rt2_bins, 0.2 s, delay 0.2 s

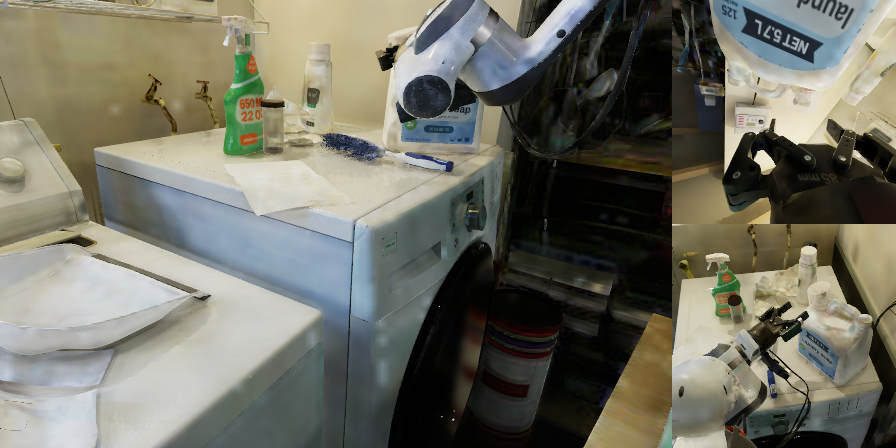R 667 -171 236, 62 -75 23, 77 54 -33, 87. Camera 90 641 216, 64 -67 -37, -71 -70 4

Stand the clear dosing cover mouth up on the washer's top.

0 129 127 128 127 127 128 1
